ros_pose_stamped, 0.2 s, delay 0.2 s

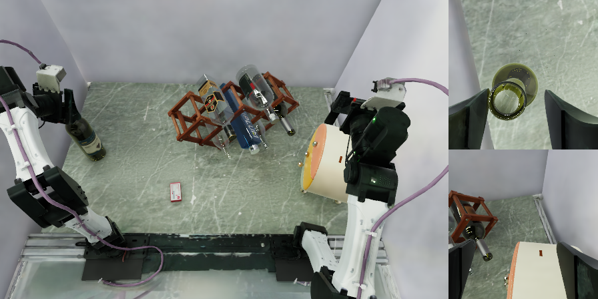R 262 -365 422, 97 -22 -11, -22 -98 -1, 87. L 354 451 262, 73 -15 -67, -21 -98 0, 59. Camera -191 -10 947, 52 -4 -85, 0 -100 4
right_pose: {position: {x: 0.2624, y: -0.3648, z: 0.4223}, orientation: {x: 0.740, y: -0.085, z: 0.663, w: 0.072}}
right_gripper: {position: 0.0866}
left_pose: {position: {x: 0.3541, y: 0.4512, z: 0.2620}, orientation: {x: 0.908, y: -0.095, z: 0.406, w: 0.041}}
left_gripper: {position: 0.0588}

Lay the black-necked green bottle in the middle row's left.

right_pose: {position: {x: 0.2624, y: -0.3649, z: 0.4225}, orientation: {x: 0.739, y: -0.085, z: 0.664, w: 0.073}}
left_pose: {position: {x: 0.3610, y: 0.4562, z: 0.2417}, orientation: {x: 0.916, y: -0.081, z: 0.391, w: 0.042}}
left_gripper: {position: 0.0583}
